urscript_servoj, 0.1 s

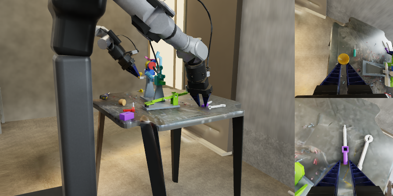R joints -52 -29 53 -50 -59 40 -97, 518 -142 14, 42 27 -87, 55 -83 0, 28. L joints -6 77 -40 -103 39 12 24, 381 343 101, 64 -24 -73, 13 -90 41, 16. Camera -218 -1180 325, 39 90 -22, 92 -40 0
servoj([-0.9141, -0.4994, 0.9213, -0.8742, -1.0265, 0.7006, -1.6882]) # right
rq_move(186) # right
servoj([-0.1080, 1.3508, -0.6932, -1.7944, 0.6812, 0.2147, 0.4162]) # left
rq_move(215) # left

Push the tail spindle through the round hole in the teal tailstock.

servoj([-0.9199, -0.4974, 0.9195, -0.8627, -1.0360, 0.7008, -1.6996]) # right
rq_move(255) # right
rq_move(255) # left
